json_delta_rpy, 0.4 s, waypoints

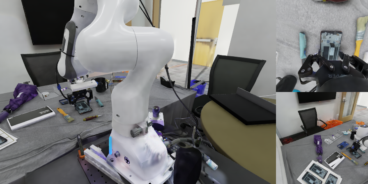R 513 2 5, -1 0 -100, 3 100 0, 76. Camera -315 224 433, 72 -58 -38, -63 -78 0

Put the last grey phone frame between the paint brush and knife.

{"arm": {"position": {"x": -2.8, "y": -0.3, "z": 16.0}, "rotation": {"roll": 0.2, "pitch": 0.0, "yaw": 0.4}, "grip": 1.00}}
